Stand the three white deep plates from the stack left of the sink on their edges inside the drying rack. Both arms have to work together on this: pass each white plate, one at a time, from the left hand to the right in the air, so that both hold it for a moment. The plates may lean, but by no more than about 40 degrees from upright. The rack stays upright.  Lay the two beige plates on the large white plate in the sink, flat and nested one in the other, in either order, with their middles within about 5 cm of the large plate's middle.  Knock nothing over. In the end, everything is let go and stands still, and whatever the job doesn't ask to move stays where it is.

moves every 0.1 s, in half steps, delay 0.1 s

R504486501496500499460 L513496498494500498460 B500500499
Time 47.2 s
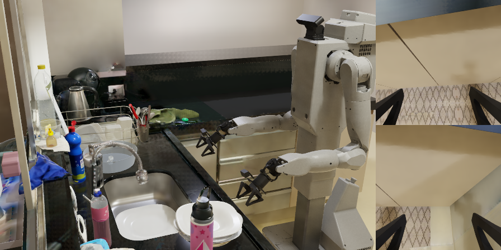C520 R517740792424563485469485594089e663708828 L562738647430562466469516594089e703707704 E500538

R511474504492500498460 L522488497490502497460
R523440507482500496460 L554480494477506493460
R533414509475500494472 L580470488467506491472
R542392512469500492488 L607464482458508488488
R545380510465500491500 L620466486454510485500
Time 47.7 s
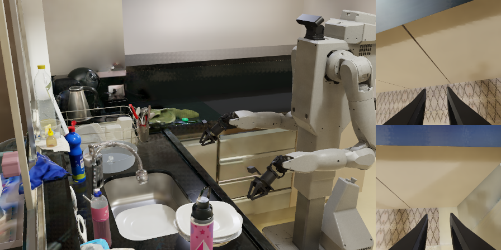C520 R522723794426563475469503595027e666707830 L576732645431557455474538589025e717704700 E500538

R546372506461500492500 L626466486451510482500
R548372501460498493500 L629464483447510483500
R568368492454496487500e490464682 L632466482445512482500e636434457
R584342493444496484500e499462661 L637468479441512481500e639422461
R606330457428494481500e520476595 L645470475437514480500e641410461
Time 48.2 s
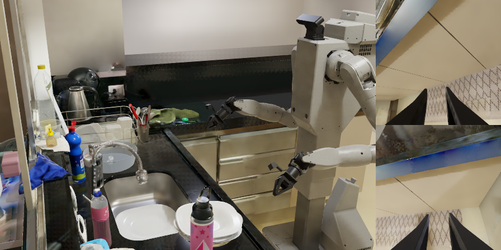C520 R528703793428557461471527592027e667706839 L600726642434546441485569570025e743695692 E500538

R627328425417494477500e545492529 L651470467431514478500e641396459
R641340401409494475500e567502480 L657470464428516477500e639386461
R649350384407492476500e587506446 L663472464424516475500e636376468
R637374389414494479500e588506442 L653474469430516475500e621384478
R616400407428496481500e582502455 L641476472434516477500e607390488
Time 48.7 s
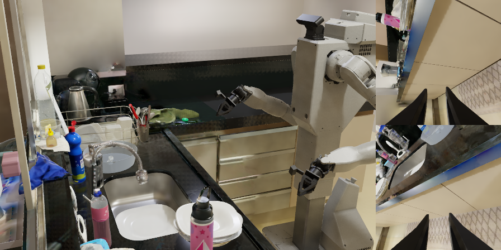C520 R546677781434540436475568568027e673705844 L625721635435528430499592538025e765680687 E500538

R573444444458498488500e554496490 L612482479449514482500e582414499
R533480477483500494500 L584488487463510486500e561438507
R508502501 L547498496482506492500e534466507
R504500501e501496523 L515504500
Re498496525 L494496498
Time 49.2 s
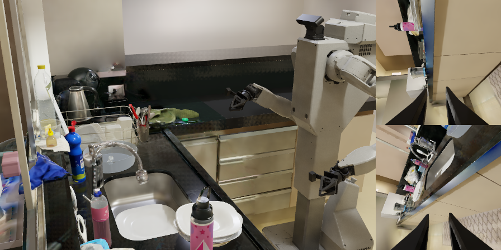C520 R558666769438525426480586546027e683705839 L644719632432515428511599510025e779666687 E500538

R503502503 L492492499
R504502501 L492492499
R504502499 L492494499
L494496498
hold
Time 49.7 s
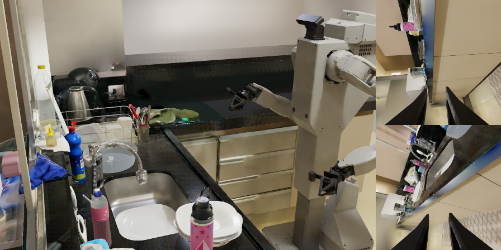C520 R558666770438525426480586547027e682704841 L644718632432515428511599510025e779665687 E500538

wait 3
R500486500e502486501 L500486500e500486500
R500474500e502472501 L500472500e500472500
R500462500e500460500 L500460500e500460500
R500456500e500456500 L500456500e500456500
R499456502e500456500 L500454500e500456500
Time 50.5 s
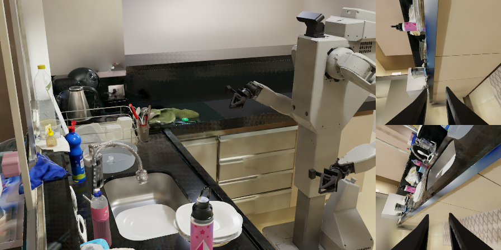C520 R559663770438526426480586547027e682700841 L643714632432515428511599511025e779662687 E500538

R497456501e500456500 L500454500e500454500
R497454501e499454502 L500456500e500454500
R500454500e500454500 L500454500e500454500
R499454502e500456500 L500454500e500454500
R497456501e499456502 L500456500e500456500
